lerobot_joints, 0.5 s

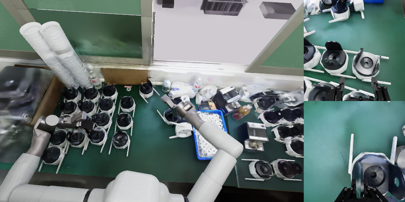R joints 107 33 -127 -79 100 47 8, 540 -163 114, 23 20 -95, 67 -74 1, 13. L joints -65 89 69 -95 -52 6 -74, 378 295 231, 14 -78 -62, -98 -17 0, 55. Camera 79 -39 1172, 48 1 -88, 6 -100 2
{"right_j1.pos": 107.1, "right_j2.pos": 33.4, "right_j3.pos": -127.3, "right_j4.pos": -79.1, "right_j5.pos": 99.7, "right_j6.pos": 47.4, "right_j7.pos": 8.3, "right_grip.pos": 19, "left_j1.pos": -64.8, "left_j2.pos": 88.8, "left_j3.pos": 68.6, "left_j4.pos": -95.3, "left_j5.pos": -51.8, "left_j6.pos": 6.2, "left_j7.pos": -74.4, "left_grip.pos": 79}

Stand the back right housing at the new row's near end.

{"right_j1.pos": 104.9, "right_j2.pos": 27.5, "right_j3.pos": -125.3, "right_j4.pos": -74.1, "right_j5.pos": 102.3, "right_j6.pos": 48.4, "right_j7.pos": 6.8, "right_grip.pos": 0, "left_j1.pos": -65.0, "left_j2.pos": 88.8, "left_j3.pos": 68.5, "left_j4.pos": -95.4, "left_j5.pos": -51.7, "left_j6.pos": 6.2, "left_j7.pos": -74.4, "left_grip.pos": 80}
